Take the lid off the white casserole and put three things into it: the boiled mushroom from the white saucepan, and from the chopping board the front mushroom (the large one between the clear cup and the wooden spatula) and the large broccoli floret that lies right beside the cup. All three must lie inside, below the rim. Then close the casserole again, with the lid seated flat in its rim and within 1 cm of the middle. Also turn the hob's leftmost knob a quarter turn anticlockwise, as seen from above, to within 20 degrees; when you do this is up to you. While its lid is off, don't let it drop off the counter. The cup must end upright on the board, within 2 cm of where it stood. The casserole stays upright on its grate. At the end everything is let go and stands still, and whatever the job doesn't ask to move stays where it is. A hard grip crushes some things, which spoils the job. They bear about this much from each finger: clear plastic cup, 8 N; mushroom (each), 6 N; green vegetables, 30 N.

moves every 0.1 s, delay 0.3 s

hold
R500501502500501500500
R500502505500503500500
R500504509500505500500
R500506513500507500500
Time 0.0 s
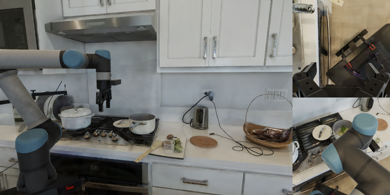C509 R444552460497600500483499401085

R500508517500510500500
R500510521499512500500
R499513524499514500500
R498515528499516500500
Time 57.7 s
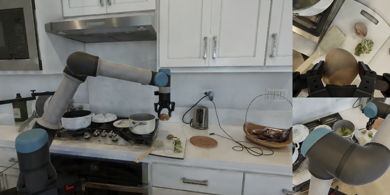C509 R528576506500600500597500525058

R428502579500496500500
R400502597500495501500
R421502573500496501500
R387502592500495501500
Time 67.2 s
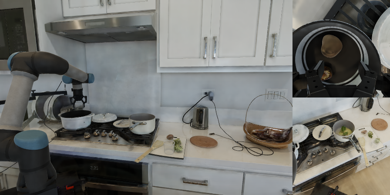C509 R359577587501600500591500542060

R631505498497527501500
R661505486496533501500
R621505486497525501500
R652506471497532501500
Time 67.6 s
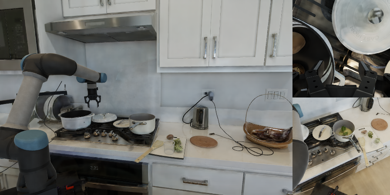C509 R390577591500600498598500521060

R617506474497524501500
R652507455497532501500
R617506462497525501500
R651507439497533501500
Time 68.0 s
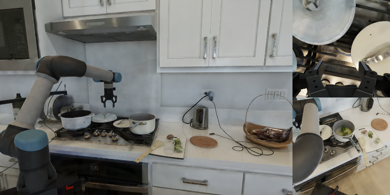C509 R429577587499600496600501494060

R616507450497525501500
R646507424497533501500
R611507438497525501500
R636507411497532502500
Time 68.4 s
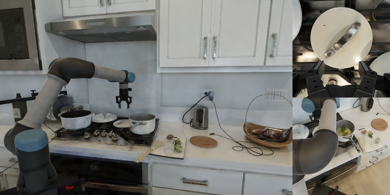C509 R457577578497600495597501474060

R603507428498525502500
R624508401497531502500
R593508421498524502500
R609508395497530502500
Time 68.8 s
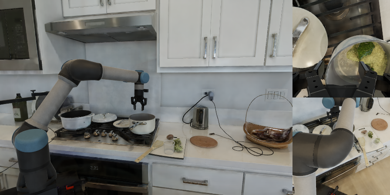C509 R488578562495600494588501452060

R582508418498523502500
R593508394498527502500
R569508418498521502500
R577508399498524502500
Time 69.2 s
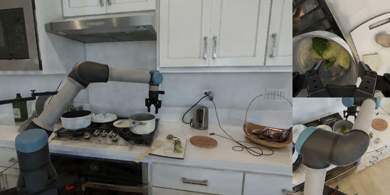C509 R517578538493599493572501431060

R577508388498526502500
R560508408498521502500
R556508406498521502500
R546508416499519502500
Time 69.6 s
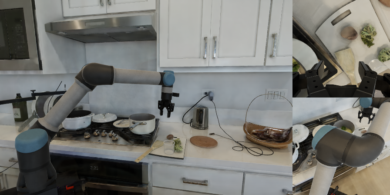C509 R534579519491599494560501420060

R536508431499515502500
R525507451499511501500
R515507470499507501500
R507506485500504501500
